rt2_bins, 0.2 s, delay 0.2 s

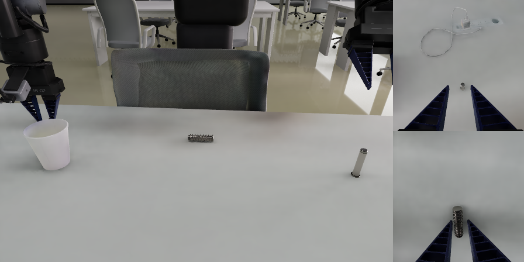R 289 -409 17, 3 0 -100, 10 -99 0, 28. L 420 301 172, 77 -16 -62, -21 -98 0, 39. Camera 884 7 334, -87 -5 -49, -5 100 0

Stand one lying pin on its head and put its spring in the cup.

0 126 128 128 132 94 128 184 128 128 128 128 128 128 157
